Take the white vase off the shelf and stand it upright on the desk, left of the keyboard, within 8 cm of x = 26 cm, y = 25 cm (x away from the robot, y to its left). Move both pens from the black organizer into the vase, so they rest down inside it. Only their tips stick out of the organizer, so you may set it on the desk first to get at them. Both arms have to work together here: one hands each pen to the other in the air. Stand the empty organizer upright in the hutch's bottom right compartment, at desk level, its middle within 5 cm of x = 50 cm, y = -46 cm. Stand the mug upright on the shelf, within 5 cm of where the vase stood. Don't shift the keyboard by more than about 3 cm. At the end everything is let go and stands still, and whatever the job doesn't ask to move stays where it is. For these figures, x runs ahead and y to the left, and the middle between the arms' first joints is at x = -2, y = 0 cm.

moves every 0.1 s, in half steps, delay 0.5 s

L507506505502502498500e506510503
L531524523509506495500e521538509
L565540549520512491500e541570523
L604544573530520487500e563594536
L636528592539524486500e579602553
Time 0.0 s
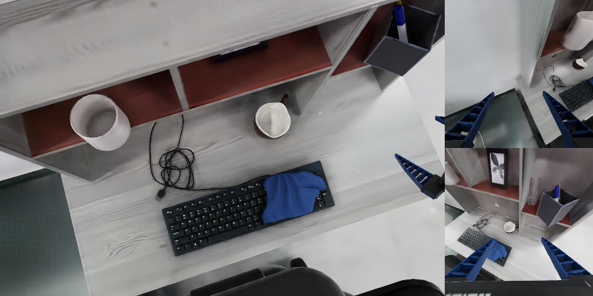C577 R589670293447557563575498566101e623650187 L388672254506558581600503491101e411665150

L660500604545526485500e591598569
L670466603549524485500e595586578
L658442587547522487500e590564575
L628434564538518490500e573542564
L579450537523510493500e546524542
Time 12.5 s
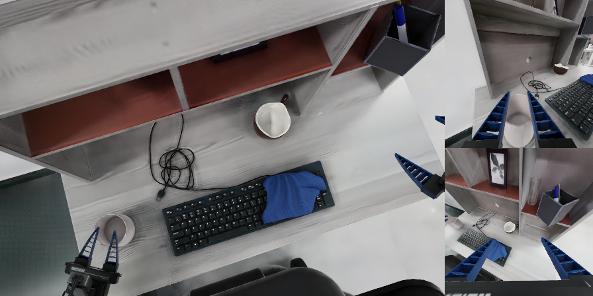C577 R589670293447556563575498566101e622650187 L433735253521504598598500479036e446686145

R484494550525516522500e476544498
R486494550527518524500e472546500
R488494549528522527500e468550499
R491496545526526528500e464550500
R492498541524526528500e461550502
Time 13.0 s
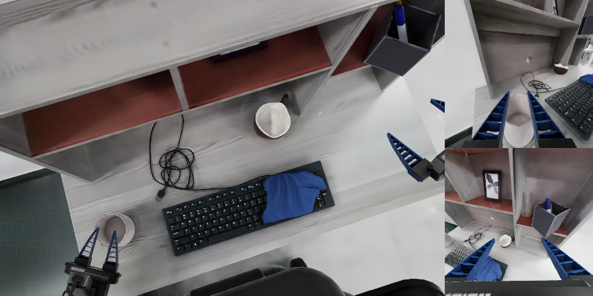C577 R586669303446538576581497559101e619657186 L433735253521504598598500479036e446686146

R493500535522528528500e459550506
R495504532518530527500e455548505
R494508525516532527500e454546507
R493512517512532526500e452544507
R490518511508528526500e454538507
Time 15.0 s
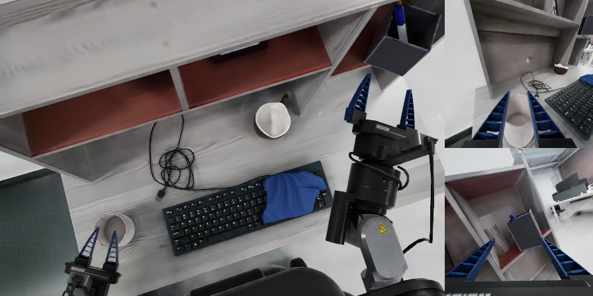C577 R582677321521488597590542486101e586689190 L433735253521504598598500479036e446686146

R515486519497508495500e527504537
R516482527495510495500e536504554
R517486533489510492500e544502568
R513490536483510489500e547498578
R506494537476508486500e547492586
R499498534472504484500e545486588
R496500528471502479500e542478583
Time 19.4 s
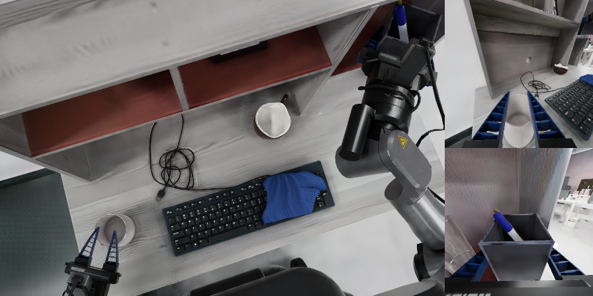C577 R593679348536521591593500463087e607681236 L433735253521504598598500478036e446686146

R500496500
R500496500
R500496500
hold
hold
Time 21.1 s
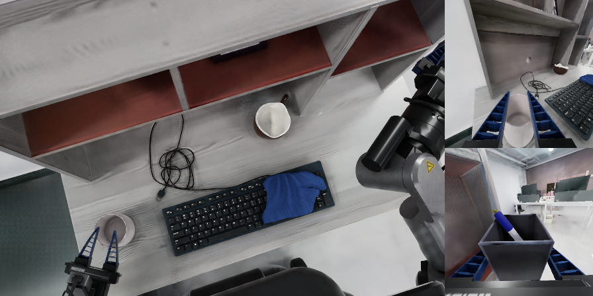C577 R618669331561514578578511438087e608682226 L433735253521504598598500478036e446686146

R508542499500506502490e491508491
R513584496497510504490e484514483
R511624492494510501490e477520476
R505650483492510497490e470524469
R488670474491506495490e465526466
R467678465489496494490e463524464
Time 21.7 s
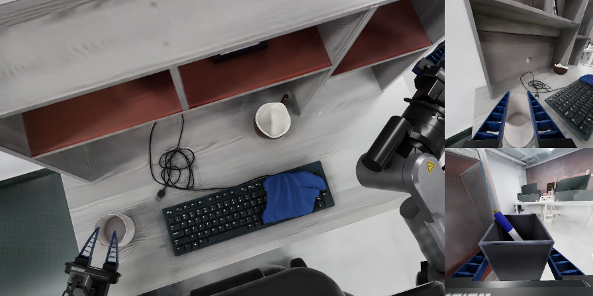C577 R618671331562514578577512437087e607683225 L433735253521504598598500478036e446686146

R450678454487488494490e462522460
R436670444485484494490e461520462
R426654442486480496490e465516466
R425628446488476498490e470512469
R437598452488480498490e478508474
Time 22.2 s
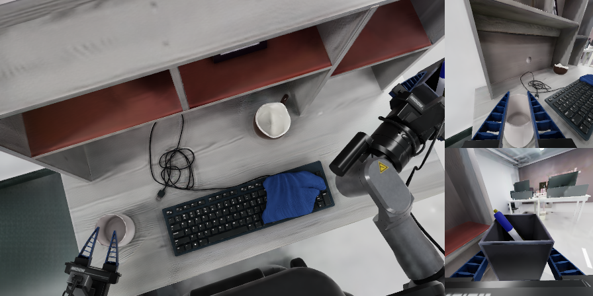C577 R619704327567514572572510431087e601688219 L433735253521504598598500478036e446686146

R461562466492488499490e486504486
R482526485496494501490e495502495
R495506495
hold
hold
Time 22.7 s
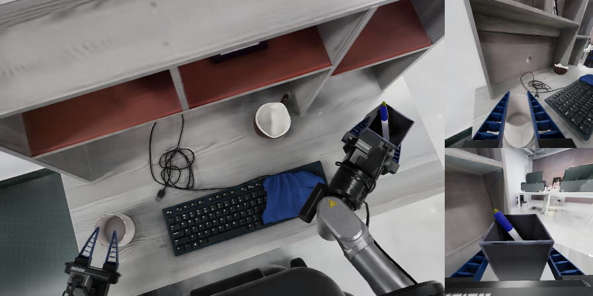C577 R603740315555519581582502443087e592692211 L433735253521504598598500478036e446686146

hold
R500510500
R500520500
R498518500
R496512501
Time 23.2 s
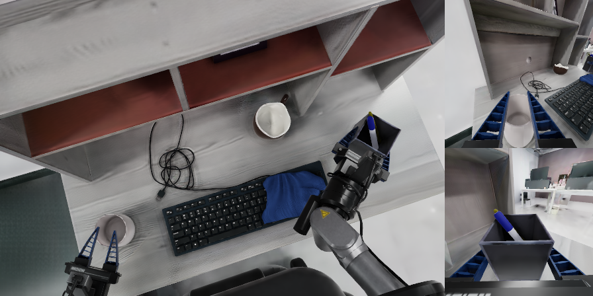C577 R599746312552521583585500447087e591693209 L433735253521504598598500478036e446686146

R496508501
R496506501
R496502499500500500515
R496502499500500500515
R496502499500500500512
hold
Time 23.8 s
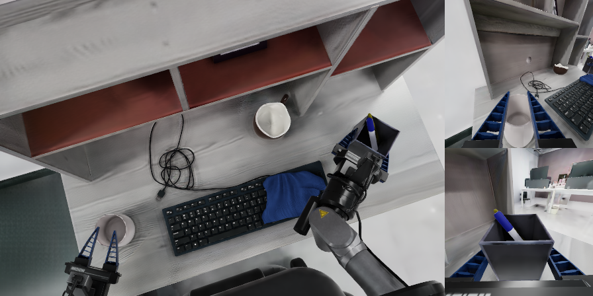C577 R600749312552521583584500446087e590693210 L433735253521504598598500478036e446686146

hold
hold
hold
R500488500
R498476498
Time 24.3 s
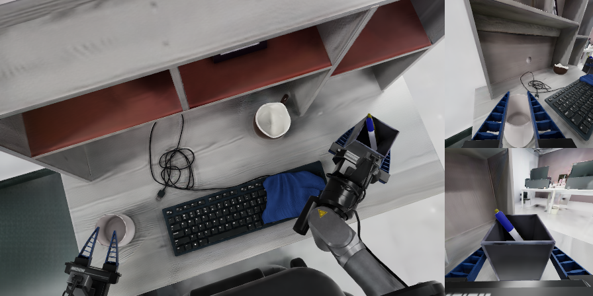C577 R599749312552521583585500447101e590693210 L433735253521504598598500478036e446686146

R503470496
R505470497
R504470499
R502470498
R505476497
R505476497
R505472497
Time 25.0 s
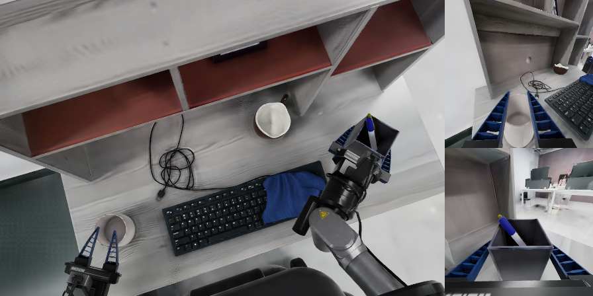C577 R598745312552521583585500447101e591693209 L433735253521504598598500478036e446686146

R502470498
R504470499
R504470499
R505470497
R503476496
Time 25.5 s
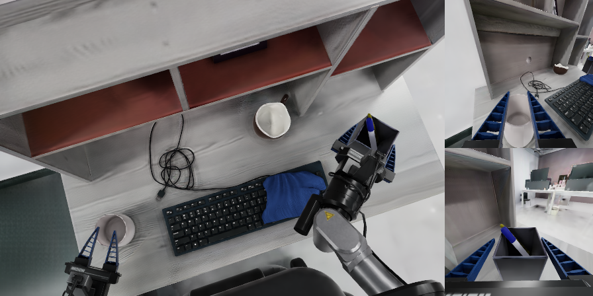C577 R598738311552521583585500447101e593691206 L433735253522504598598500478036e446686146

R503476496500502500460
R503472496500502500460
R502476498500500500460
R502490498500500500471
R504498499500500500483
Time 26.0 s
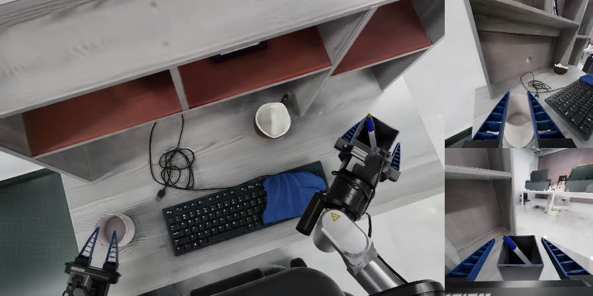C577 R598731311552521583585500447101e595690204 L433735253522504598598500478036e446686146

R504500501500500500495
hold
hold
hold
hold
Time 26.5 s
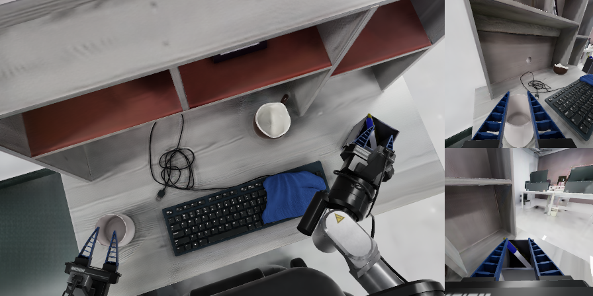C577 R598726310552521583585500447041e596689203 L433735253522504598598500478036e446686146

hold
hold
R500496512502508498500e481514515
R494492540502522498500e442538550
R479490557502530500500e411548579
R470490550501524504500e420536571
R480494525500510502500e460514536
R495498507
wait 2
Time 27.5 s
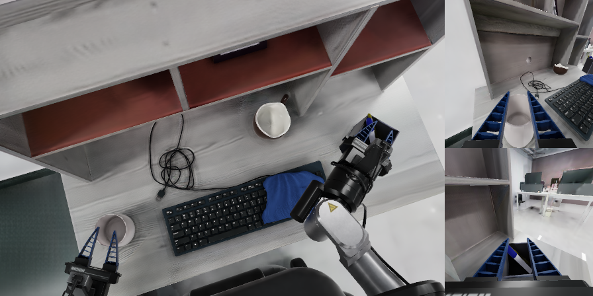C577 R598726315561520577579499438038e591692207 L433735253522504598598500478036e446686146

hold
R502510502
R505522507500498500500
R507526509
R507526509500496500500e520494515
